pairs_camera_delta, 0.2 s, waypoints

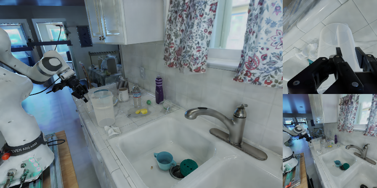R -350 36 953, 54 80 25, 16 -39 91, 29. Camera 537, -8 -92 -38

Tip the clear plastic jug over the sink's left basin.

position x=+9 y=+2 z=+0 rotation rx=+0.0 ry=-1.3 rz=-2.0 grip=-29
